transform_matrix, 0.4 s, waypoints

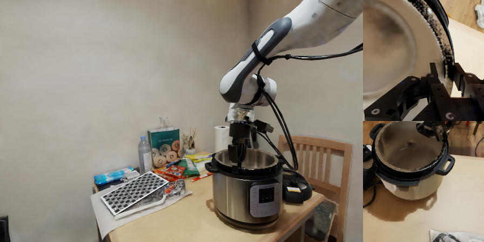R 544 -38 235, -10 27 -96, -31 91 29, 27. Camera 150 453 515, 82 -55 -15, -57 -82 -6
matrix: -0.945 -0.309 -0.101 0.544 -0.326 0.906 0.272 -0.038 0.008 0.290 -0.957 0.235; gripper: 0.027

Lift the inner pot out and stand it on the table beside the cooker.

matrix: -0.939 -0.328 -0.106 0.549 -0.345 0.897 0.276 -0.036 0.004 0.296 -0.955 0.230; gripper: 0.026
